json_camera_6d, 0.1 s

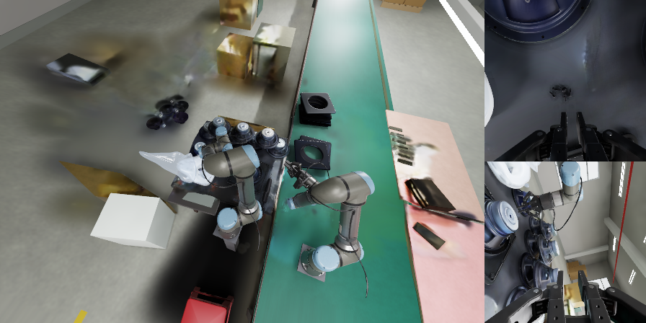R 298 13 1253, -67 -62 40, 19 -67 -72, 23. L -139 -32 1504, 0 54 84, 64 -65 42, 16. Camera 1304, 1 -55 -84
{"right": {"position": [0.298, 0.013, 1.253], "rotation": [-0.715, 0.409, -0.567, 0.191, -0.666, -0.721], "gripper": 0.023}, "left": {"position": [-0.139, -0.032, 1.504], "rotation": [-0.770, -0.536, 0.347, 0.639, -0.646, 0.417], "gripper": 0.016}}

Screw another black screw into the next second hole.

{"right": {"position": [0.298, 0.013, 1.254], "rotation": [-0.715, 0.408, -0.568, 0.192, -0.666, -0.721], "gripper": 0.024}, "left": {"position": [-0.141, -0.023, 1.517], "rotation": [-0.769, -0.537, 0.345, 0.639, -0.647, 0.417], "gripper": 0.012}}
